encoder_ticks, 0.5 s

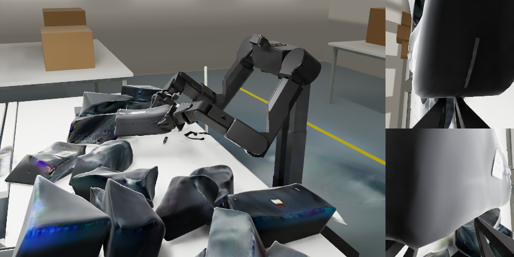R joints -27 22 -3 -102 14 79 34, 499 -224 178, 70 34 -63, 69 -13 71, 68. L joints 36 -6 -31 92 -38 -54 -14, 528 -53 179, 63 -64 -44, -52 7 -85, 10. Camera 1003 1617 790, -33 -88 -34, -94 35 0
1745,2296,2015,883,2204,2945,2434,68,2455,1977,1694,3098,1616,1429,1890,10

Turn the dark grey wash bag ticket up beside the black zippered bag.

1642,2322,2176,1159,2370,2768,2294,68,2611,2085,1575,2627,1503,1644,2117,10
